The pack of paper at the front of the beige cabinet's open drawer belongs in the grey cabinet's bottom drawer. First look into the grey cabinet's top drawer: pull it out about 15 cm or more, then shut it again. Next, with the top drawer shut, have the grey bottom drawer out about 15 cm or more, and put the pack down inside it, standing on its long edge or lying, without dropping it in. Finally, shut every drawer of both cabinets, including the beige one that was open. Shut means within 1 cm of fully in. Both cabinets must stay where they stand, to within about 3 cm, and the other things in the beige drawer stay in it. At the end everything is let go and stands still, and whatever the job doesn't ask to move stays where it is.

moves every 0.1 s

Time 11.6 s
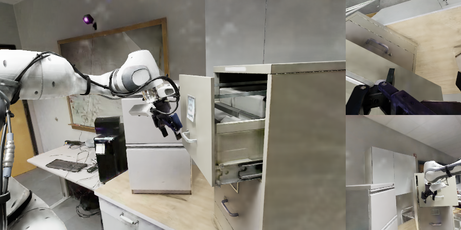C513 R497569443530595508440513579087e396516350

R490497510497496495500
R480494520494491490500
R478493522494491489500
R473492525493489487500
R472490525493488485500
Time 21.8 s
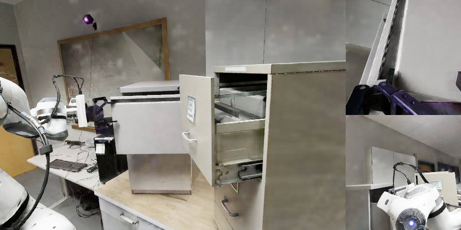C513 R431549496588507547504597477087e384518350

R496549473495498509500
R496549475495498509500
R496549476495498509500
R497549477495498509500
R497549480494498509500
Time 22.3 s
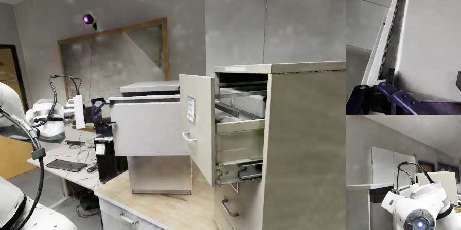C513 R430549492588507547505597477087e383520345

R497549484494498509500
R497549486494498509500
R498549488494498509500
R498549489494498509500
R498550490494498509500
R498550490495498509500
R498550490495498509500
R498528496495498509500
R499507501495498509500
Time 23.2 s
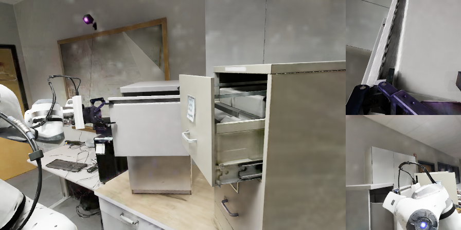C513 R430548491588508547504597476087e383520344

R499503507495498509500
R500498513496498508500
R502498528498498506500
R504499543498498505500
R505501540499498505500
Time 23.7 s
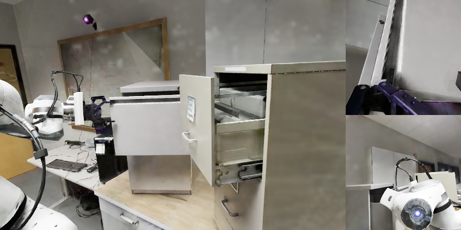C513 R430548494587513547500596473087e384519347

R506500548499498504500
R507500553499498503500
R507500556
R508500561
R508500564
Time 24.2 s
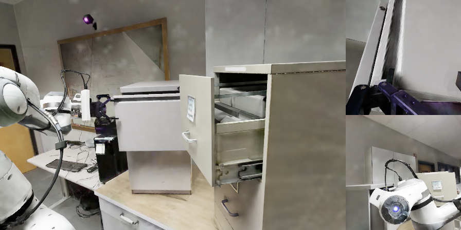C513 R431548508587515547499596471087e390516361

R508500563
R507500564502499503500
R507500565502499503500
R507500563502499503500
R506500552502499504500
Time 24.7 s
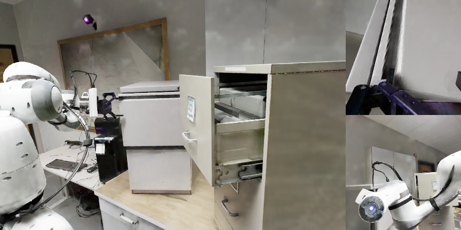C513 R432548526587514546500596471087e400516379

R505500541502498504500
R505499530501499503500
R504499522
R503499518
R502499517
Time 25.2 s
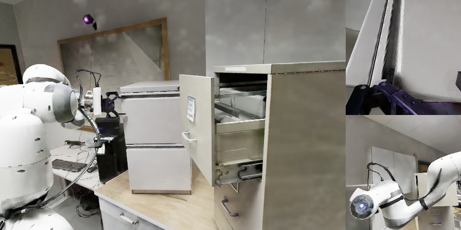C513 R434548533587516546498596472087e405518388

R502499517
R502499518
R502499518
R502499519
R502499522500497501500
